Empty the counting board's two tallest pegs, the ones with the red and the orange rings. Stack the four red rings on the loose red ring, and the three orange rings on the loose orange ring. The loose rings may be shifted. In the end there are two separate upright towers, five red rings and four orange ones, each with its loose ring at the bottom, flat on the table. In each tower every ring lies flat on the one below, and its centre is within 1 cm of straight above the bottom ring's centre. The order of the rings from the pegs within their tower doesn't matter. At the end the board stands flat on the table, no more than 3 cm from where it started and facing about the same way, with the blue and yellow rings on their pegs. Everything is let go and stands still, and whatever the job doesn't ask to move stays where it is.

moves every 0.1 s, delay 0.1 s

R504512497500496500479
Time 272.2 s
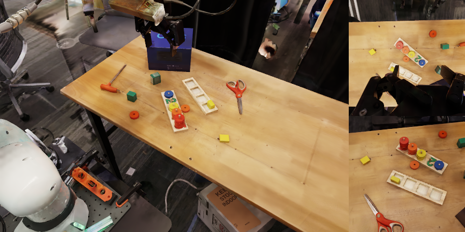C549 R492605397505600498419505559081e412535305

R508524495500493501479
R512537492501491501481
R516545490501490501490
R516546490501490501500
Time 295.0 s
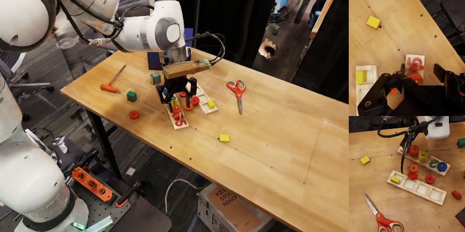C549 R506662392513592464407498463058e436539334

R499519501
R499517502
R499516501
R499515501
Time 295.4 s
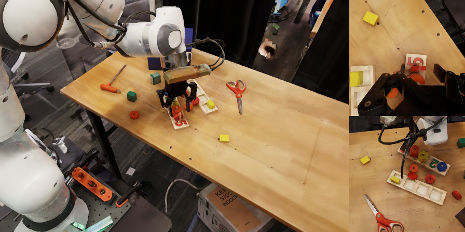C549 R506666393512592464407497463058e438541336

R499515500502502498500
R499515500502502498500
R499512500502502498500
R499509500502502498500
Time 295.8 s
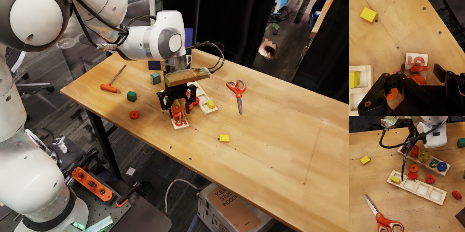C549 R506669393511592464407497463058e439541337

R500506500502502498500
R500505500503502498500
R500504501503502498500
R500504501503502498500
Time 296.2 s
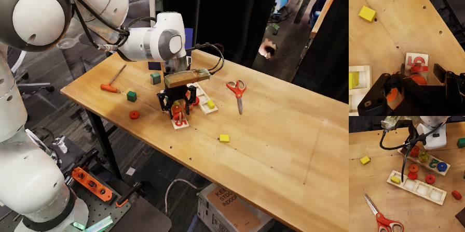C549 R506670393511593464407497463058e439541337

R499504500502502498500
R498502499
R499501498
hold
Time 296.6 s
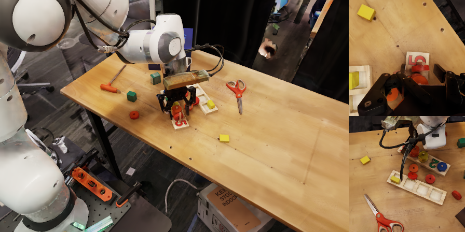C549 R506671393512593466406499465058e439541337

R500498499
R500497499
R499497500
R499497500
R499498500
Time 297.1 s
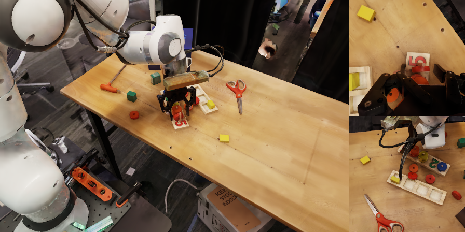C549 R506671393512593466406500465058e439541337

hold
hold
hold
hold
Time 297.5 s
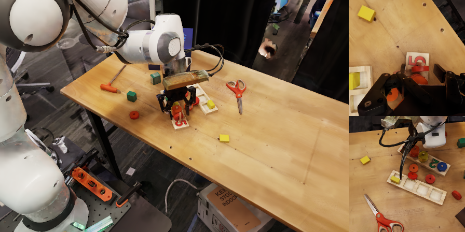C549 R506670393513593466406500465058e439541337

hold
hold
R500500499499500500460
R500500499499500500460
R500500500499500500460
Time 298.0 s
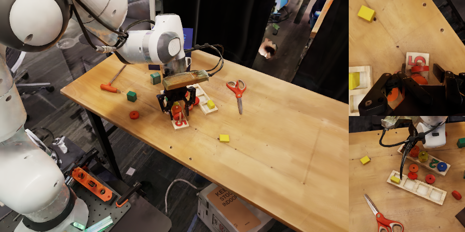C549 R506670393513593466407500464046e439541337

R499500500500500500460
R500500499500500500463
R500500499500500500465
R500500499500500500465
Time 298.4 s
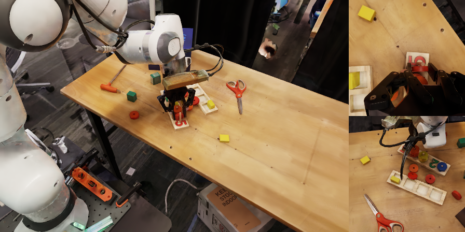C549 R506670393513593466407500464035e438541336

R500500499500500500465
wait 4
R500496499
R500492499
R500485498
R500478498
R500470498
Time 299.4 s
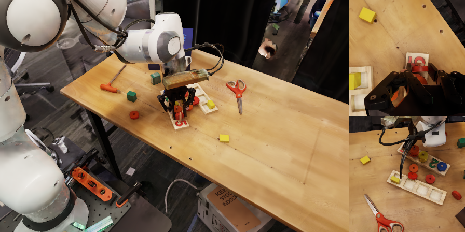C549 R506668392513593466406500465035e437540335

R500464499
R498457501504499503490
R496453504508498505490
R483461508514499508490
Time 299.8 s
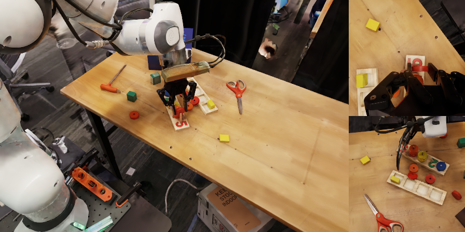C549 R506658391514593467406502465035e433538329

R472471509519499510490
R461485509523499512490
R457495509525498511490
R456501510527498510490
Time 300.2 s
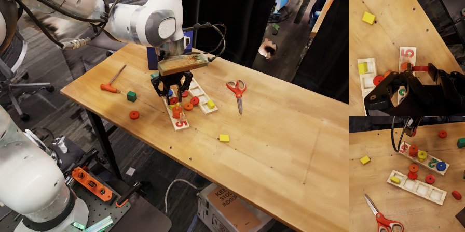C549 R498651394505599484406499466035e426535320

R456503510527498510490
R455503511528499509490
R456501511528499509490
R456501512528499508490
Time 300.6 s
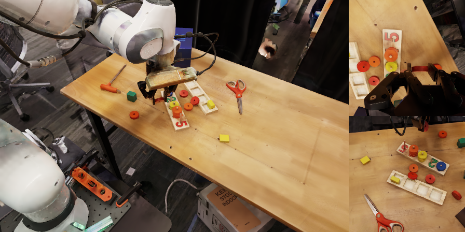C549 R485653396494599508406497465035e420535310

R457501511528499508490
R459503511528499507490
R461506511527500507490
R466512510527500507490
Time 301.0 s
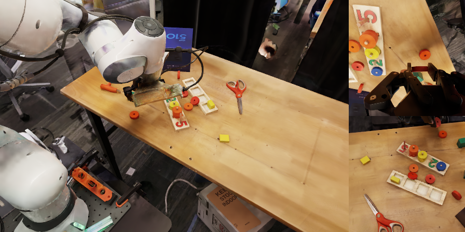C549 R471656399484593533407497464035e418535301

R470517509527500507490
R482522507525501506490
R492524505522501504490
R502522505518501503490
